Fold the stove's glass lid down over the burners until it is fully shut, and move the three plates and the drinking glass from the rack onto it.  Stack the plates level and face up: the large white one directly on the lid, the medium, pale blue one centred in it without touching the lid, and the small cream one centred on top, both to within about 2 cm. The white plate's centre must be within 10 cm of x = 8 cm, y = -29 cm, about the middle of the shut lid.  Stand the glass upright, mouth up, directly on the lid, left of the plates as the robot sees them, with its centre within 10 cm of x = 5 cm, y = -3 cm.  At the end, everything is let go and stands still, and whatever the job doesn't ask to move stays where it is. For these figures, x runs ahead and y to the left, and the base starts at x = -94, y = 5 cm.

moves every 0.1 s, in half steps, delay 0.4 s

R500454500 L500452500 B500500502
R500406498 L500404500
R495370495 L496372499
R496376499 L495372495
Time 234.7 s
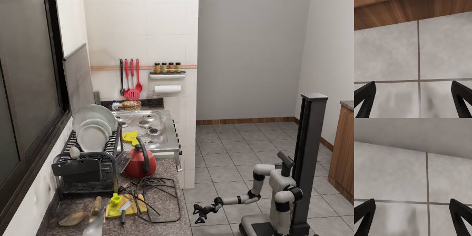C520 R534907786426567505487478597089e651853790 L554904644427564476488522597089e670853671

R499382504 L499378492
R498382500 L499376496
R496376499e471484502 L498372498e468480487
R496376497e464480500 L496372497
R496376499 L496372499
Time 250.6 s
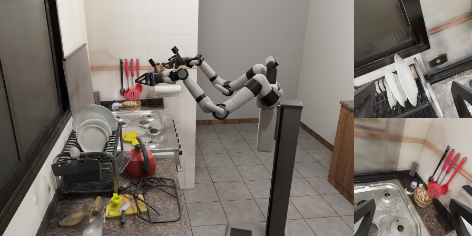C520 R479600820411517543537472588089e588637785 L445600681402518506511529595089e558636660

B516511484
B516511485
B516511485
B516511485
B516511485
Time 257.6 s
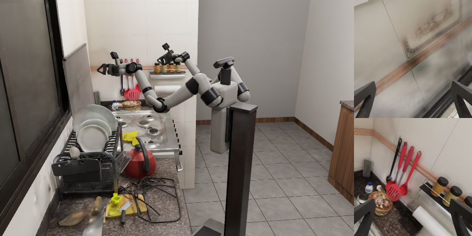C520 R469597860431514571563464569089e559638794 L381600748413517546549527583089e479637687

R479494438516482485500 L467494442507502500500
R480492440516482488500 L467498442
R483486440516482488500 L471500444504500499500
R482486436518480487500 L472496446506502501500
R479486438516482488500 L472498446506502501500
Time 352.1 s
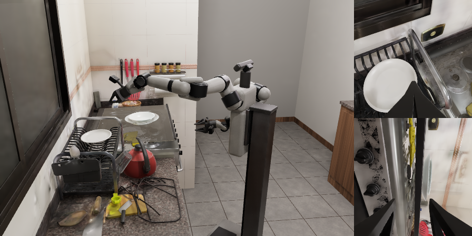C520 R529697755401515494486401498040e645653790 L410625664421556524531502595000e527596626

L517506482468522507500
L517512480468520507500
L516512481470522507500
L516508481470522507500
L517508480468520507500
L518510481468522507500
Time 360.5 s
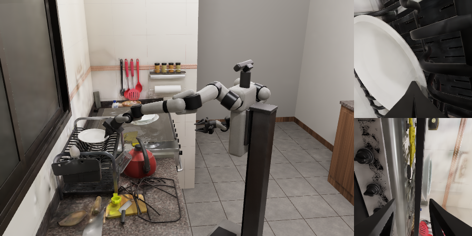C520 R529697755401515494486401498040e645653790 L403670649438577517574564480000e520611626

L513494498
L513492498
L513492498
L514492495
L514492495
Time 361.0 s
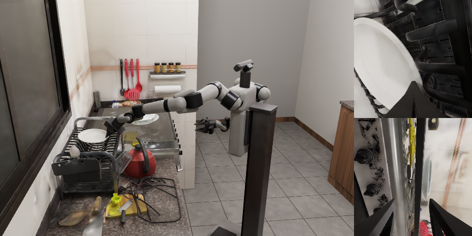C520 R529697755401515494486401498040e645653790 L405669649438577517574564479000e521609625

L508494494
L504496495
L500498497
L500498497
L500498497
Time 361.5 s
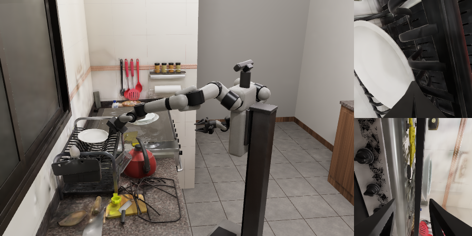C520 R529697755401515494486401498040e645653790 L408669649438577517574564479000e523606625

L499498496
L502498496
hold
hold
hold
hold
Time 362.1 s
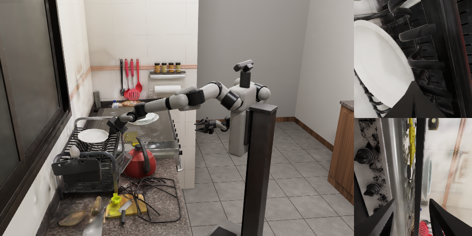C520 R529697755401515494486401498040e645653790 L409669649438577517574564480000e523606625

R496484505 L508478497
R494472509 L518458494
R494462512 L520440497498506501500
R494464515 L518432504500512503500
R494464515 L520436513502520503540
R491464514 L520444520504526505540
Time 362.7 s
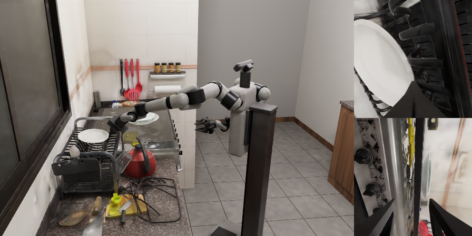C520 R529695755401514494486401498040e645652790 L410667649438577517574564480000e524604624

R491464514 L520448523504532505540
R492464513 L518446527505536506540
R494464512 L515448524504536509533
R494464512 L516452528504538509520
R492464513 L518464531504540509506
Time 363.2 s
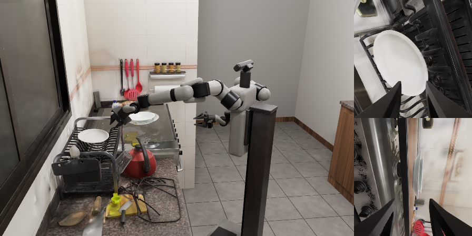C520 R527686758401514495486401498040e645646792 L416653652440575530568566468042e529596623

R491464512e491458512 L517472532504538509500
R491464512e490456510 L519490538506540508500
R493462510 L521498542506540508500
R497476510 L519500536505536506500
R500488503 L517500532505532506500
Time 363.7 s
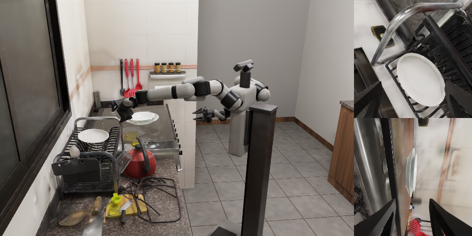C520 R526678760401514495486401498040e645640794 L420643657447570548552571454074e529596623

L511500524504526505500
L508504514503516500500
Re491484502 L508504514503512500500
Re490482503 L510502513501514502500
R498496504 L509498516501518504500
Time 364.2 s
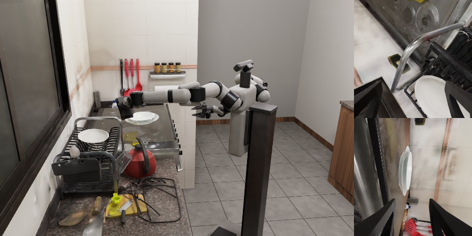C520 R524672762401514495486401497040e644634795 L424641665460565565532576444074e524602625

R496492501 L509502516501518502500
L510506517501516502500
L507506512501512502500
L505500506501506502500
hold
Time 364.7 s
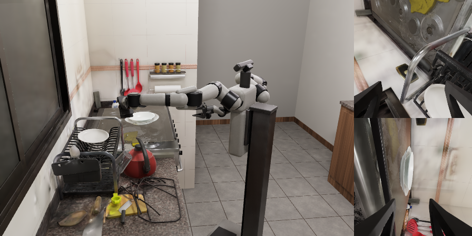C520 R525673762401515494485401497040e643632795 L426640668467562571523578442074e521608626

hold
hold
hold
hold
B499505501
